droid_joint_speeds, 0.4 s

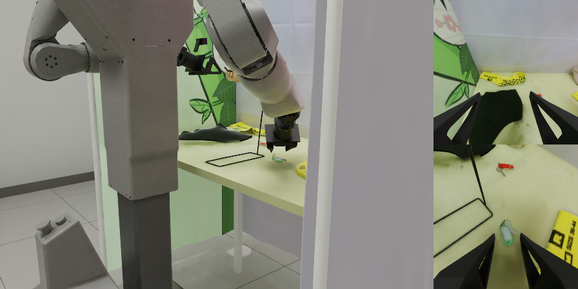R joints 13 -42 29 96 -13 -17 22, 399 -174 43, 43 56 -71, 80 -60 1, 46. L joints -31 3 3 -125 5 27 1, 442 242 273, 92 -2 -39, 0 -100 4, 89. Camera -518 -1061 338, 59 78 -22, 80 -60 -1

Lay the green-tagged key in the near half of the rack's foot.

[0.00, 0.08, 0.00, -0.10, 0.01, 0.04, -0.05, 0.49, 0.00, 0.00, 0.00, 0.00, 0.00, 0.00, 0.00, 0.01]
